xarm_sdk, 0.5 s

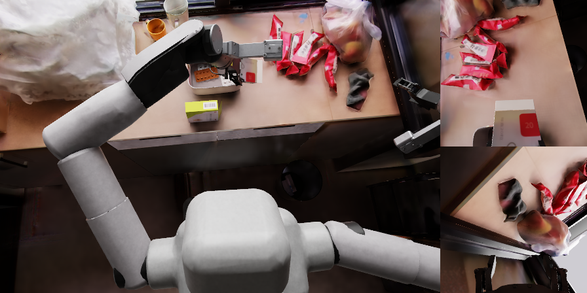R 369 -523 203, 63 -1 -77, 53 73 42, 69. L 505 -73 178, 26 -42 -87, -94 10 -33, 65. Camera 75 34 906, 26 -3 -97, -10 -99 0
right.set_servo_cartesian([369.0, -523.2, 203.3, 151.4, 28.0, 129.6])
right.set_gripper_position(839)
left.set_servo_cartesian([505.1, -72.7, 177.5, -159.1, -21.4, -103.8])
left.set_gripper_position(783)

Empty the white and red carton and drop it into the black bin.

right.set_servo_cartesian([368.9, -523.4, 203.1, 151.4, 28.0, 129.7])
right.set_gripper_position(850)
left.set_servo_cartesian([426.6, -194.8, 149.0, -160.1, -47.3, -109.1])
left.set_gripper_position(747)
